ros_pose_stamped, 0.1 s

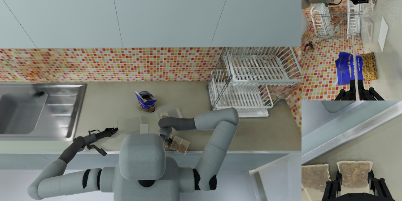R 288 -103 19, 3 -1 -100, 44 90 0, 45. L 344 214 98, 38 -92 0, 0 0 -100, 5. Camera -120 -24 1184, 54 1 -84, 0 -100 -1
right_pose: {position: {x: 0.2882, y: -0.1028, z: 0.0190}, orientation: {x: 0.228, y: 0.973, z: -0.004, w: 0.017}}
right_gripper: {position: 0.0455}
left_pose: {position: {x: 0.3443, y: 0.2142, z: 0.0979}, orientation: {x: -0.137, y: 0.694, z: -0.694, w: 0.137}}
left_gripper: {position: 0.0049}

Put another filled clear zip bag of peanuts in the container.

right_pose: {position: {x: 0.2917, y: -0.1052, z: 0.0326}, orientation: {x: 0.223, y: 0.975, z: -0.004, w: 0.018}}
right_gripper: {position: 0.0342}
left_pose: {position: {x: 0.3443, y: 0.2142, z: 0.0979}, orientation: {x: -0.137, y: 0.694, z: -0.693, w: 0.137}}
left_gripper: {position: 0.0000}
